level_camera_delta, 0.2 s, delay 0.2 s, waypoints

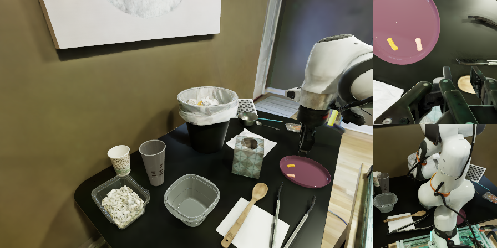R 377 379 498, 6 100 3, -45 5 -89, 26. Camera 566, -1 47 88, 100 3 0

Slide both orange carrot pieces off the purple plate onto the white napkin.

R521552536500497500501
